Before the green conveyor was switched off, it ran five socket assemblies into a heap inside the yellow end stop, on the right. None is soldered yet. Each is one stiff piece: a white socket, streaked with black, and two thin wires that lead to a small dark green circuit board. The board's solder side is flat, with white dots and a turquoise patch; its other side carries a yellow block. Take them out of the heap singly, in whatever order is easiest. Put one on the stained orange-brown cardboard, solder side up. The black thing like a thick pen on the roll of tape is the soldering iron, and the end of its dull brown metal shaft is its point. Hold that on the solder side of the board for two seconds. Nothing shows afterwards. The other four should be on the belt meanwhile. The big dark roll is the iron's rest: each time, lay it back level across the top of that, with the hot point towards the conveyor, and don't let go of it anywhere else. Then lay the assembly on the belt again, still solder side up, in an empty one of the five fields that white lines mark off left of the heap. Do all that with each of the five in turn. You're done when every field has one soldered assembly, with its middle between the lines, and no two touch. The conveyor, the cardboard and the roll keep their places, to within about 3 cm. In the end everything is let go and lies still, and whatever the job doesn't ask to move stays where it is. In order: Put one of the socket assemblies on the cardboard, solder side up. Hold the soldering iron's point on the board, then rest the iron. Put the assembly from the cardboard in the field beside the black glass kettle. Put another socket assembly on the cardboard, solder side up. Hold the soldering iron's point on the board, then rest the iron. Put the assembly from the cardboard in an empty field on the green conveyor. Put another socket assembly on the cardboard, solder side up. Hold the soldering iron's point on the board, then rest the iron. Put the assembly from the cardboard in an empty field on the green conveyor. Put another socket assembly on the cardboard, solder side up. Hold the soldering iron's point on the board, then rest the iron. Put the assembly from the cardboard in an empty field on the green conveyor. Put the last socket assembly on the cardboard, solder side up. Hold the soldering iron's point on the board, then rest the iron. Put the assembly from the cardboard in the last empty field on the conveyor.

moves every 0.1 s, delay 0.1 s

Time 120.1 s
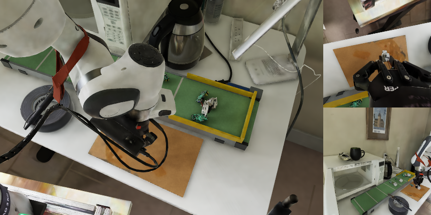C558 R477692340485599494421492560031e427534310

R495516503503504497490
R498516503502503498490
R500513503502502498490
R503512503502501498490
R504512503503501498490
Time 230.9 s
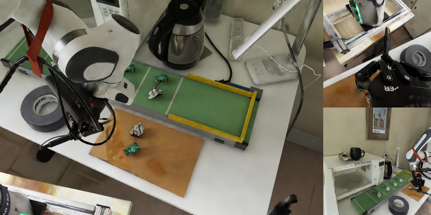C558 R443677337453582468438495579020e418531306

R521494475492503505490
R518494478492502504490
R516494479493501504490
R515493479493501503490
R514493479494501503490
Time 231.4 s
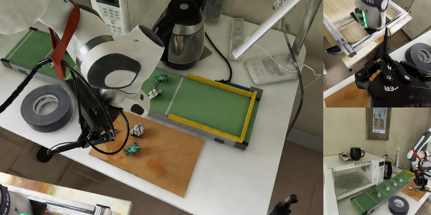C558 R448677332447578466443497582020e422532309

R514493479494501503490
R513493480494501503490
R513493480494500502490
R512493481494500502490
R510494483495499502490
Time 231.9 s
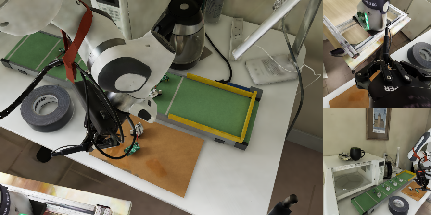C558 R451676329444575466446498584020e424533310

R508494485496499501490
R507494486496499501490
R505494486496499501490
R505494486496499501490
R505494486496499501490
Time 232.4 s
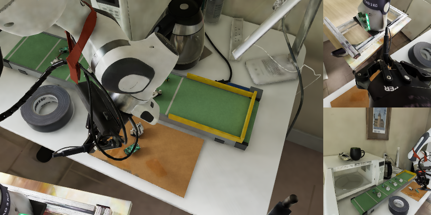C558 R452676328443574465446498584020e425534311

R505495489497499500490
R503496493
R501498497
hold
hold
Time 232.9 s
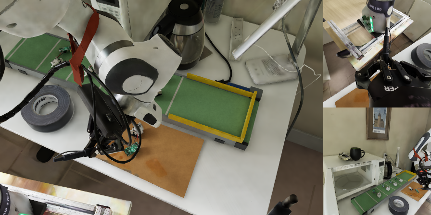C558 R453675325443573462445500583020e426534311

hold
hold
hold
hold
hold
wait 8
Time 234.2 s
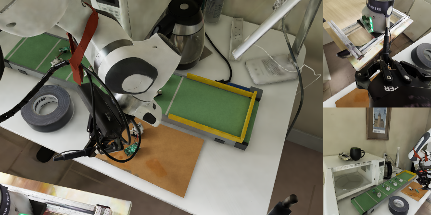C558 R453675326443573462445500583020e426534311

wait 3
R503509497
R507516495
R509520495
R508522495
R507522495
R505521496
R503520496
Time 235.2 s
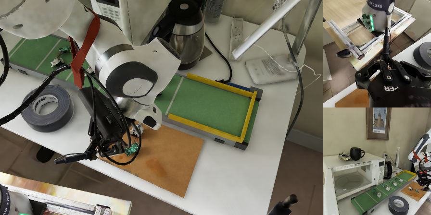C558 R454679324444573461445502583020e427535313

R502518496
R500518496503500501490
R500515498503500501490
R501513499503500501490
R502511500503500501490
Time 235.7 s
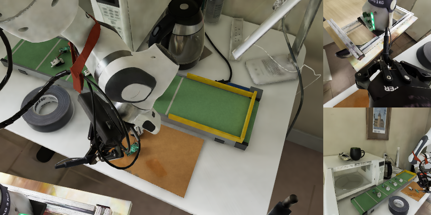C558 R453681323444573460444503583020e428536314

R502511500503500501490
R502511500503501501490
R501510500
R500508500
R500507501
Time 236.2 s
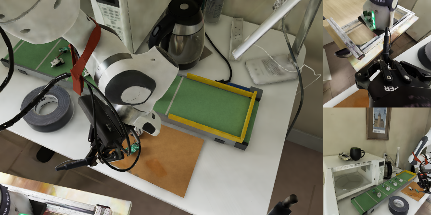C558 R453682322444573460444502583020e429536315

R500507501503501501490
R500506501
R499505501
R499504501
R499504501
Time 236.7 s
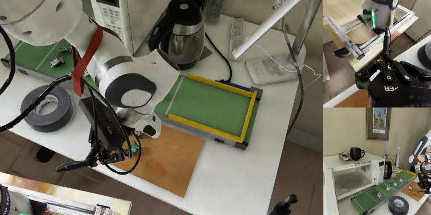C558 R453683322443573462444500583020e429537315

R499504501
R500503501
R500503501
hold
hold
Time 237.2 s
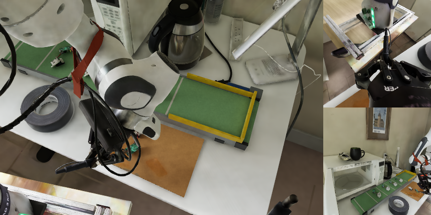C558 R453685322443573463445500583020e430537316

hold
R500500501
hold
R499500500
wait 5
R494488507
R489475515500499499490
R480475526503496497490
R472476534505494495490
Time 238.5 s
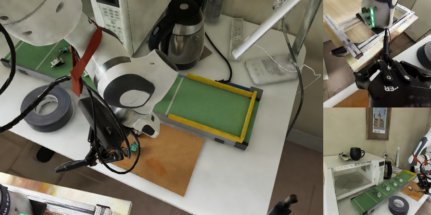C558 R452683325444574462443499582020e428536315

R465480537506492493490
R470485526505494494490
R470490525506494493490
R471494525507494493490
R468496529508493492490
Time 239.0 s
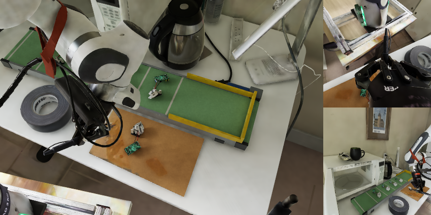C558 R441680338453580462434497575020e420532311

R474496523506494493490
R472496524506494493490
R471496526507493493490
R469497530508492492490
R474496523506494494490
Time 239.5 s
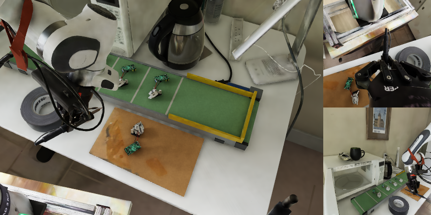C558 R431681349464587465425496566020e414531309

R473496524506494494490
R473496526507494493490
R470497531508493492490
R474496524506494494490
R473498524506494494490
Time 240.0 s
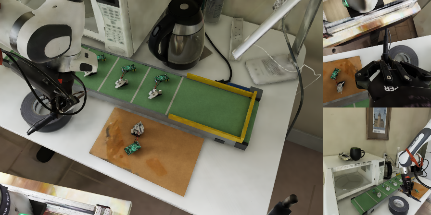C558 R421682360475592469418497558020e410530309

R473501526507493494490
R473503528508493493490
R476503523506494494490
R481508517505495495490
R487512513503496496490
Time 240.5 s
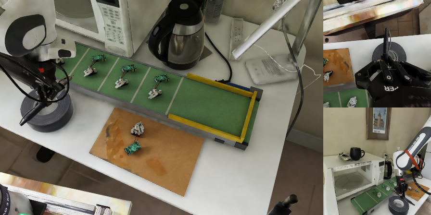C558 R412683370484595475413498549020e407531311

R491515510502497496490
R493515508502498497490
R494513507501498497490
R497508505501499497490
R498507504
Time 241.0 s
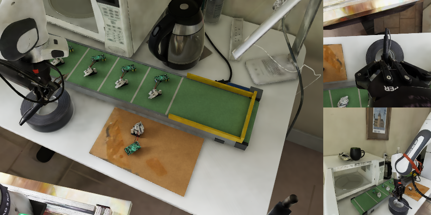C558 R409688372486597478411498546020e406532315

R500507504
R500508503
R500509502
R500508502
R500505503
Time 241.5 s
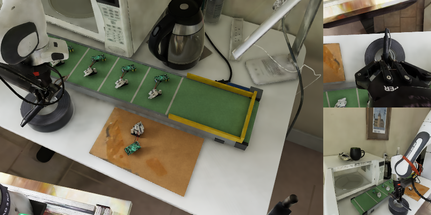C558 R409691373487597478411499546020e407533318

R500502503
R499500504
R499499504
R499499503499499499523
R500500502499499499523
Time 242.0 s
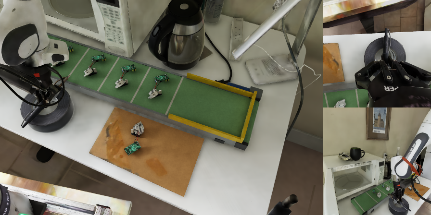C558 R408692373487597478411499546020e407533319

R501500501499499499523
R502500499499500499514
R502500498499500499506
R502500498
R501500498
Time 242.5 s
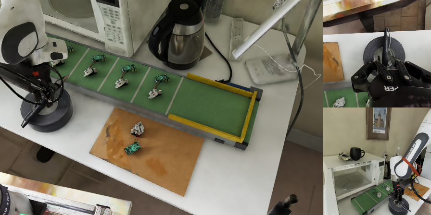C558 R408692374489597478411500546043e407534320

hold
hold
hold
hold
hold
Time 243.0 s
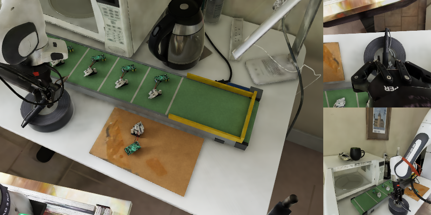C558 R408692373489597477411500546043e407533319

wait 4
R507486501
R514472501
R528470498502501501524
R538472493505502501524
R545478488506502501521
R548487482506502501512
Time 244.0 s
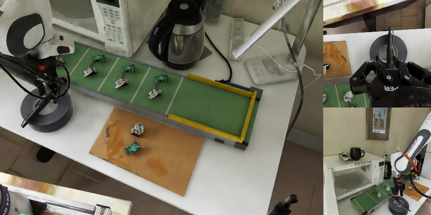C558 R418685374488597479413500549063e408532314

R547493479506502501500
R546497479506501501500
R546500481507501500500
R546501483508501500500
R546502483509501500500
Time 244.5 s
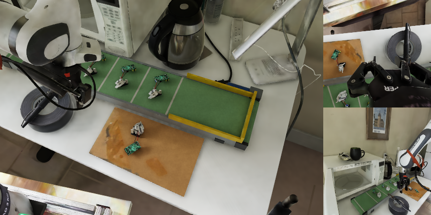C558 R436684367486598484415496553066e411530309

R547502484509501500500
R547502484509502500500
R546503486509502500500
R545504487509503500500
R546505488509503500500
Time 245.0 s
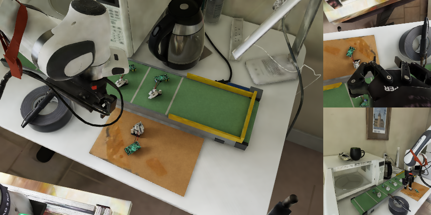C558 R453684361485599491417493555066e415531307

R547506489508503500500
R549507490508503499500
R548507491508502499500
R543507492507502499500
R537507494506502499500
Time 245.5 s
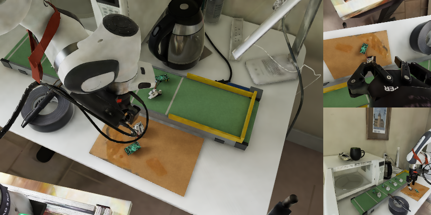C558 R469684355484599499419488558066e419531308

R527507497505501499500
R523506499504501499500
R520506499504500499500
R519505499504500499500
R518505498504501499500
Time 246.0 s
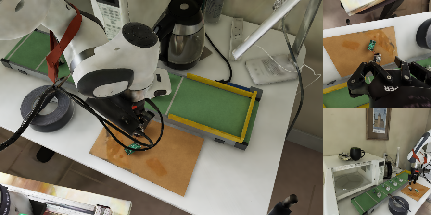C558 R476685354484599501420487558066e422533310

R517504497504501499500
R516504498504501499500
R515504498504500499500
R514504498504500499500
R511504499503500499500
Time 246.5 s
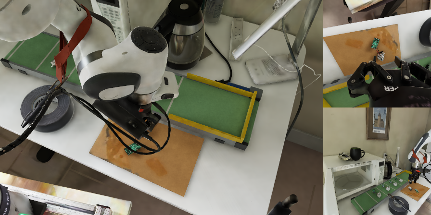C558 R480685353485599503420486559066e424533310

R509504499
R507504500
R506503500
R505503500
R505503500
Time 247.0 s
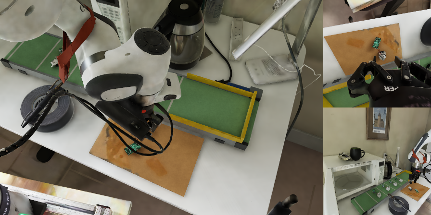C558 R481686352485599504420485559066e425534311

R505503500
R504503500
R502502501
R500501502
R499500502
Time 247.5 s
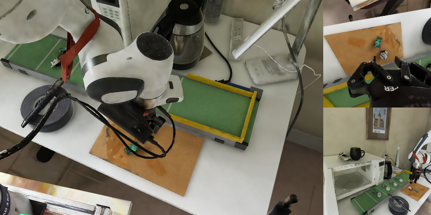C558 R483686352485599505420485559066e425534311

hold
hold
hold
hold
R498514502500502500487
R497529504500502500487
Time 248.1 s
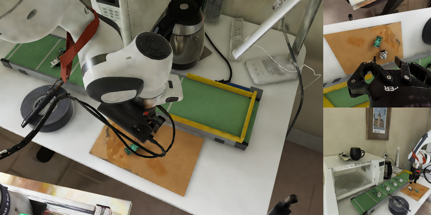C558 R483687353486599506421485559064e426535313

R497530503499501500490
R498534502
R500534503
R501531504
R501528503
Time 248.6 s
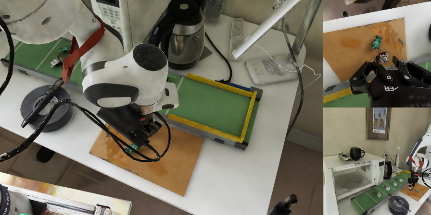C558 R481698354486599506422485560053e430539319

R500519499
R500511496
R501504496501500500460
R501500498501500500460
R501498500501500500460
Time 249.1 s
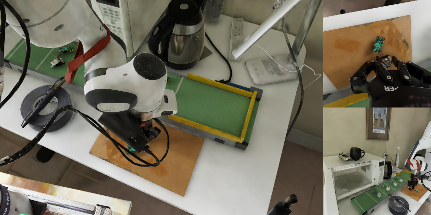C558 R481703353485599506422485561041e433542323

R500498500500499500460
R499498501500499500467
R499498501500499500467
R499498501500499500467
hold
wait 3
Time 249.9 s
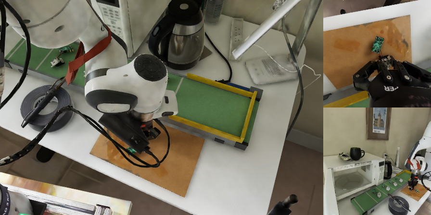C558 R481703353486599506422485560033e433541322

R496480497
R492462493
R481444497500501500490
R468432502500504500490
R457442512501505501490
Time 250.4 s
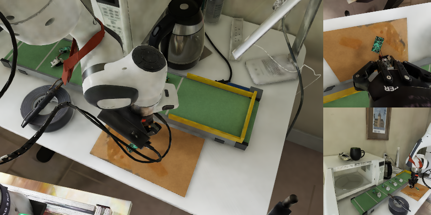C558 R480692354487599505420487559033e428537317

R451457519501505501490
R451473521500504501490
R463487513499503501490
R466494515498503501490
R468498518498504500490
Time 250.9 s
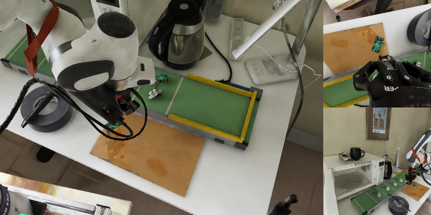C558 R465681363487599507422485560033e417530305

R466498524498504500490
R472499519498503499490
R472499521498503499490
R473498523499504498490
R470498527499504498490
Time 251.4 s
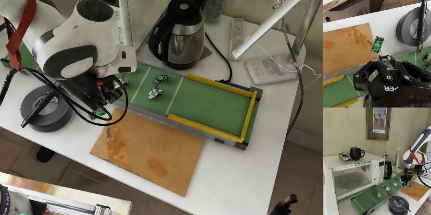C558 R454681372487599506423486562033e414530307

R476499522499504498490
R475499524499504498490
R475499526499504498490
R472499530499504498490
R478501525499503498490
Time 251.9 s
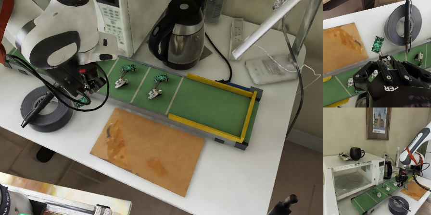C558 R442679382488599507424487563033e411530308

R478503526498504498490
R477504527498504498490
R473505532498504498490
R479506526498503498490
R477507528498503498490
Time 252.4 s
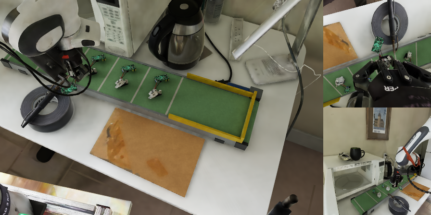C558 R431678392489599507425487564033e409531311

R476507529498504498490
R473506533498504498490
R478506527498504498490
R477507528498504498490
R476507529498504499490
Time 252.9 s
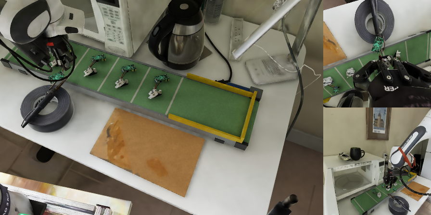C558 R421677402491599507426489566033e407532316

R472507533498504499490
R477507527498503499490
R475508528498503499490
R474508529497504498490
R471507532497504498490
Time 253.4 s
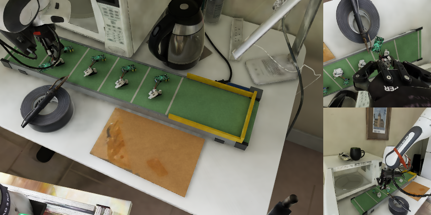C558 R411677412492599508427489567033e406534322

R476507526497504499490
R475508526496503499490
R475508527496504499490
R471508531496504498490
R477508525496503499490
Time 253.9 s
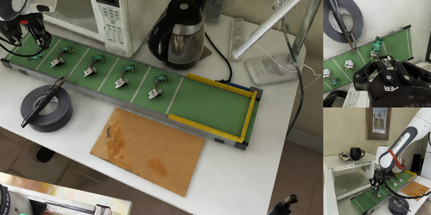C558 R400677423493599509428489568033e403537328

R476514525496503498490
R476518526496504498490
R475521527496504498490
R479521523496504498490
R486525517496503498490
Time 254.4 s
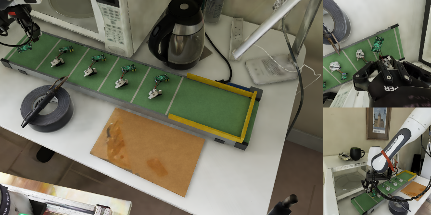C558 R389679433493599509429489570033e400542335

R493528512496503498490
R497528508496503498490
R499526507496503498490
R499523506497503498490
R500518505498502498490
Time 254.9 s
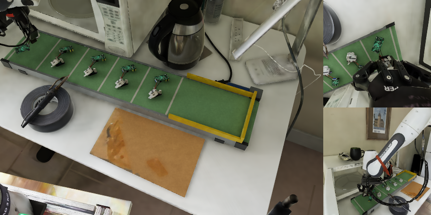C558 R386685436494600507430491570033e398546341

R502516503498502498490
R503516502498502498490
R503517501498502498490
R503519501499502498490
R503518501499502498490
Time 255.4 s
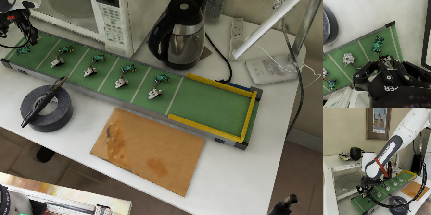C558 R385688436494600506429492570033e398548343

R503516502499502498490
R503513502
R503510502
R503509502
R503509501499502498521
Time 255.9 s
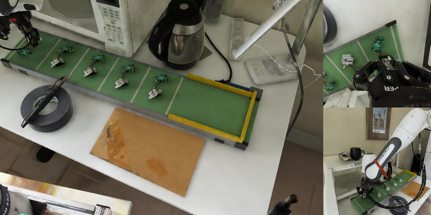C558 R385690437494600506430492571033e398550345

R503508501499502499521
R502506501500502499521
R502504501500501499514
R501501500500500500506
hold
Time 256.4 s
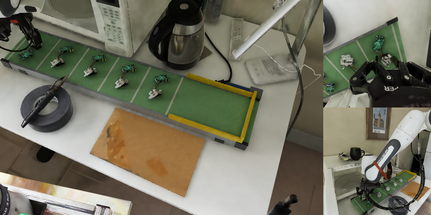C558 R386693437496600505431493572054e397551346

hold
hold
hold
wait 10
R499499498
R499499498
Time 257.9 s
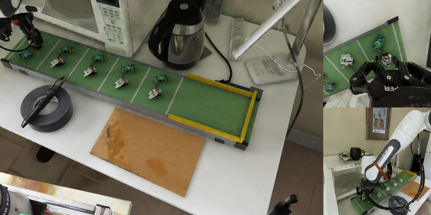C558 R386692437495600505430493572054e398551346

R499499499
hold
hold
hold
hold
hold
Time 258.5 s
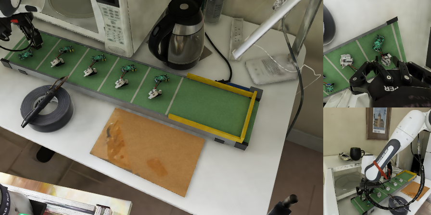C558 R386692437495600505431493572054e398550344

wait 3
R498484493
R496468487
R492449477500500499534
R489435469499501499534
R487435466499501499531
R487440465499502499523
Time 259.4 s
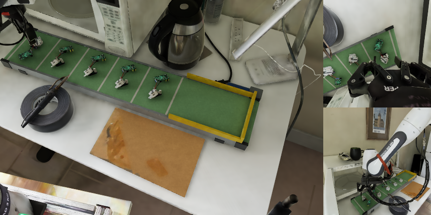C558 R383677432494600505430492571074e398543336

R492461474500502499514
R497480482500502499506
R500495490
R501502496499502498500
R500503500
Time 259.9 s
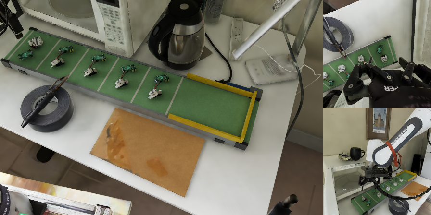C558 R381667425494600506430492570089e398535324

R500502502
R500501503
R501501503
R502501503
R502501503
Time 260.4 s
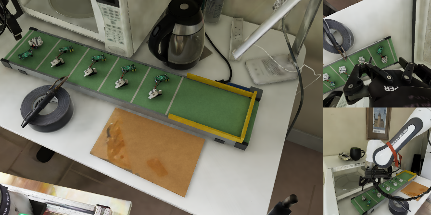C558 R381667425495600506431492572089e398535324

R502501503
R501501503
R500501503
R500501502
hold
